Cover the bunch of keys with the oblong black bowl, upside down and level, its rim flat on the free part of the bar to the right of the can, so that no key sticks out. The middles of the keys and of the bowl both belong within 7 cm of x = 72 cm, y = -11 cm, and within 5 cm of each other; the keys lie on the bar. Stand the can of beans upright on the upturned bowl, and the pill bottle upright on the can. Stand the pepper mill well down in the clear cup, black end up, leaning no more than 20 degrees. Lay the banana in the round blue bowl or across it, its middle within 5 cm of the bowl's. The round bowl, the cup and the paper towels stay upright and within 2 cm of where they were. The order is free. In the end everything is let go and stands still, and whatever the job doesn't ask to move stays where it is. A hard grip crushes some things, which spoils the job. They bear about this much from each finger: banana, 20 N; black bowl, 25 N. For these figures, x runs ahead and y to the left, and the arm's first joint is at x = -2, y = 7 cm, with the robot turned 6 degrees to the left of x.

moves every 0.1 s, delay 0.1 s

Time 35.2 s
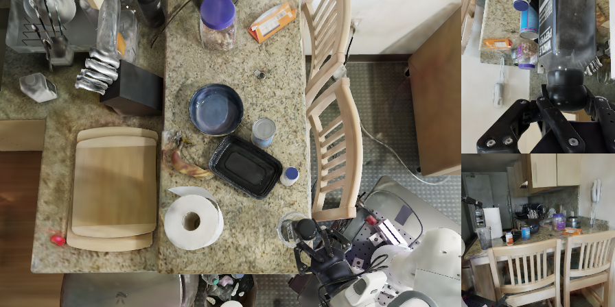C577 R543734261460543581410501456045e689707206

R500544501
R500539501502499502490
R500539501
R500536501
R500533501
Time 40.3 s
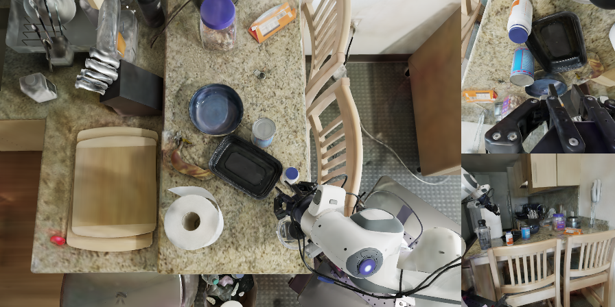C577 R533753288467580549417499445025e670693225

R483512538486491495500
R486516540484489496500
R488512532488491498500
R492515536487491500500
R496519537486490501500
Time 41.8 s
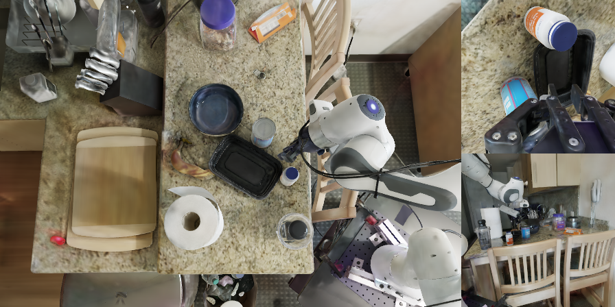C577 R538777314454588486442459429025e659692249

R503524523493493504500
R498525519495494504500
R496523516497495503500
R494520513499496502500
R493514512
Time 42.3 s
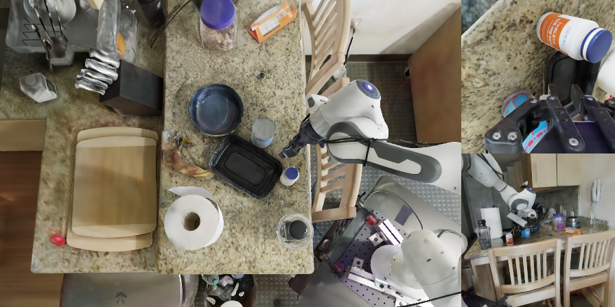C577 R540789317450582472451447431025e653694258

R492510512
R492508514502500501500
R493506516503500501500
R494504517504501502500
R494502517504501502500
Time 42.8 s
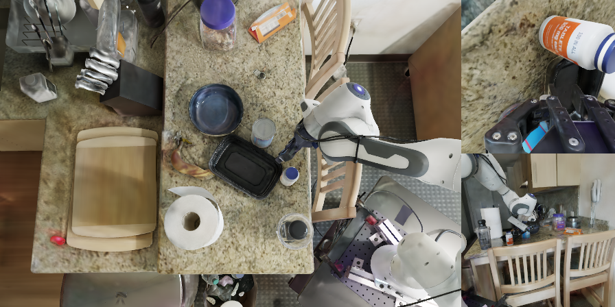C577 R537796315452581467454445431025e650695262

R494502517504501502500
R494503517503501502500
R495501517504502503500
R496498518504502503500
R497495518504502503500
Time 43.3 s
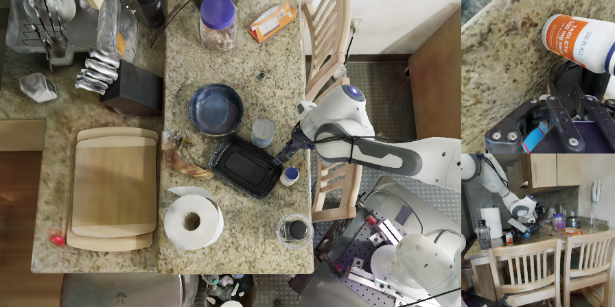C577 R536799314452582467454445431025e648695263

R498495517503502503500
R498495517503502503500
R497495517503502503500
R498495514503501502500
R498495510
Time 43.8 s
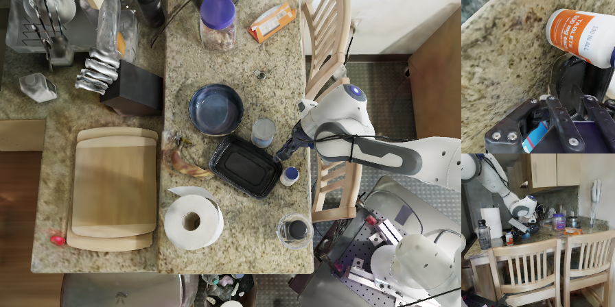C577 R536799317451581469453445430025e648696263

R498496505
R498498502
hold
hold
hold
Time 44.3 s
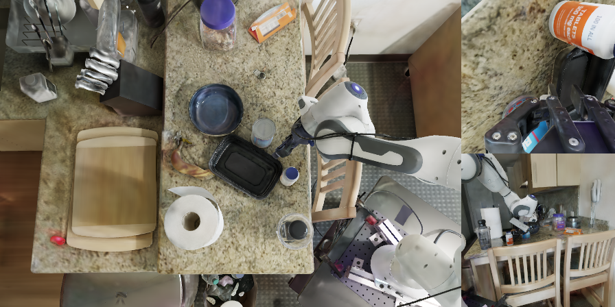C577 R535797319450581470454446429025e648696264

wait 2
R496508497
R493514495
R490517493
R490518492
R494514494
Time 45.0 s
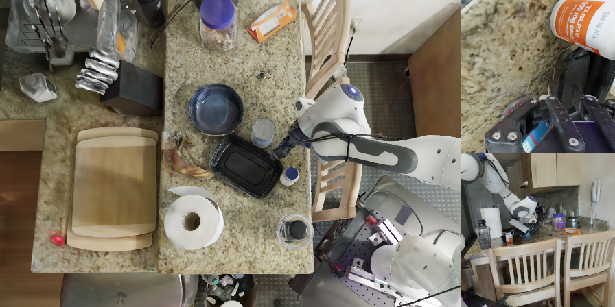C577 R533800318450582471454446429025e646696265

R496513495
R497511496
R497511496
R497512495
R497512495
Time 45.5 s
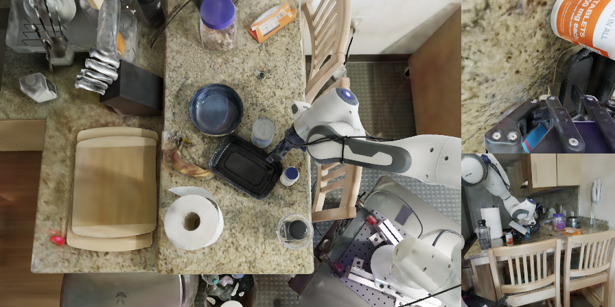C577 R531803317450581470454446429025e645698268

R497512495
R499510496
R500507497
R501505499
R502504499
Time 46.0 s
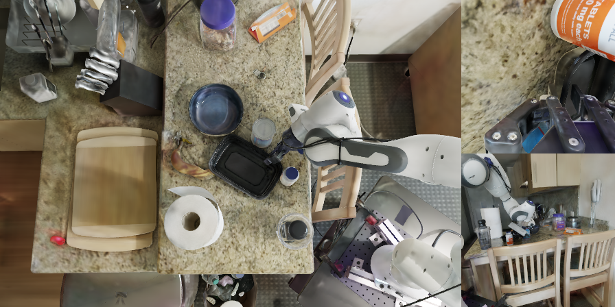C577 R529806316449581470455445430025e645698269

R502504499
R502504499
R502504499
R501503499
hold
hold
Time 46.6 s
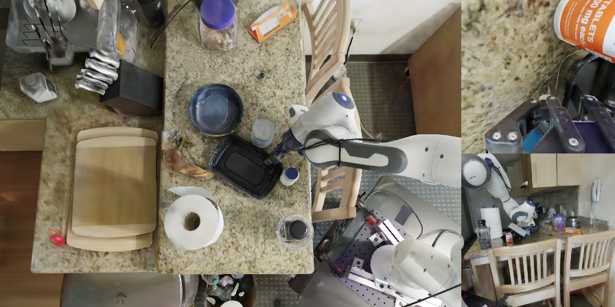C577 R530807316450581470454446429025e645699270

hold
hold
hold
R500499500500499500482
R500499500500499500482
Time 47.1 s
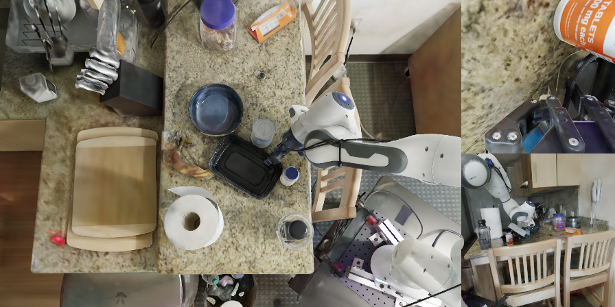C577 R530807316450581470454446430024e645699270

R500498500500499500485
hold
hold
hold
hold
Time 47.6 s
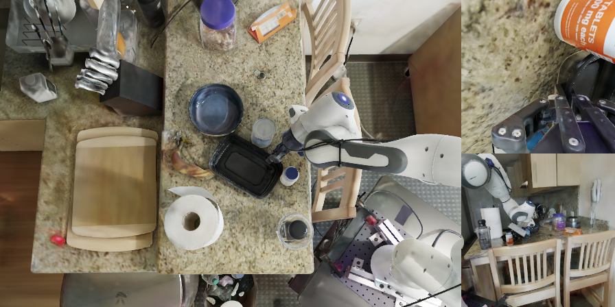C577 R530807316450582470454446429008e645699270

hold
hold
hold
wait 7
R497492495
R494482491
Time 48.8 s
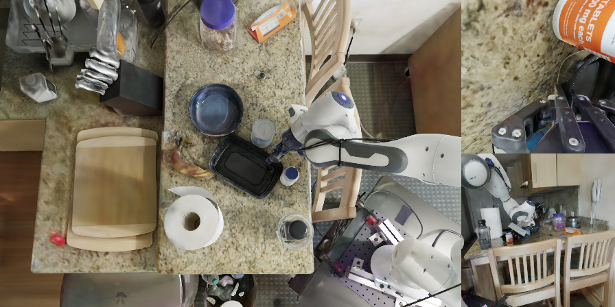C577 R529806315450581470454446429008e645699269

R492468488503501500500
R492458488505502499500
R495449489509503497500
R497447490512504495500
R501467493510504494500
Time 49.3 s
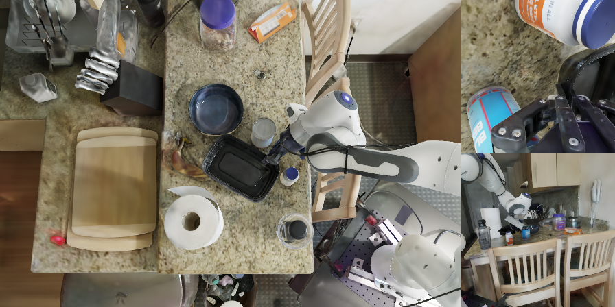C577 R525790312448581473458448426008e647695263

R504491496506503493500
R507509499502502494500
R508513500501502495500
R507511500500502496500
R506510499500502497500
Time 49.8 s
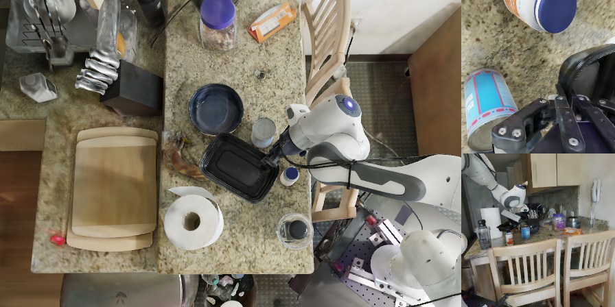C577 R524782311450584480455455423008e647691254

R504509498
R502508497
R501505498
R500503499
hold
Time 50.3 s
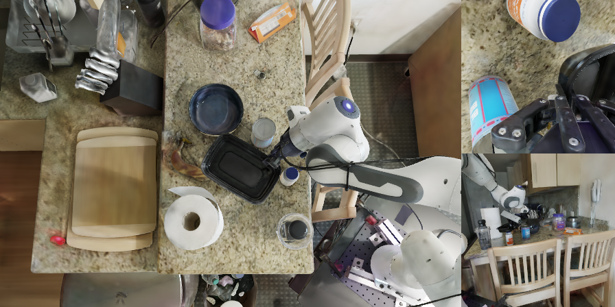C577 R526785310452586480453456424008e646691253

hold
R499499502
R499499501
R498499501
R498499500
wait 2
